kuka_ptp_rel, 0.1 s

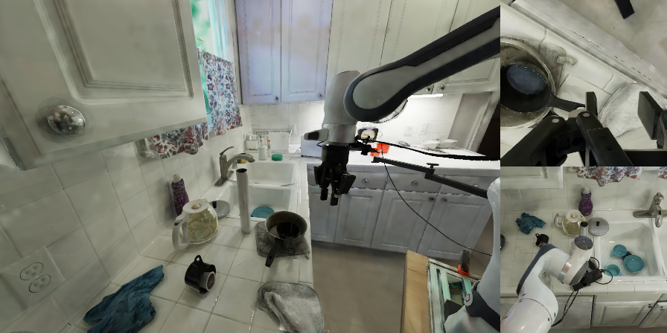R joints 16 -31 -24 -151 -1 119 -61, 364 -15 235, -4 20 -98, -85 51 13, 39. Camera 233 477 530, 62 -69 -36, -76 -65 -6

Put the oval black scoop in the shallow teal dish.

PTP_REL {A1 1.27, A2 1.12, A3 -0.16, A4 0.54, A5 -0.34, A6 0.55, A7 -2.97}
GRIP(39.9)
